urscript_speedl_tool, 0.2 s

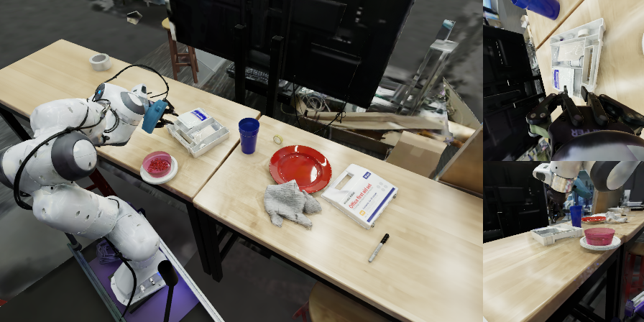R -297 843 956, 55 72 43, -55 69 -46, 39. Camera 959, 0 76 65, 100 0 0

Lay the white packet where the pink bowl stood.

speedl(in_tool([-0.007, -0.008, 0.026, 0.02, -0.02, -0.04]), a=5)
rq_move(143)
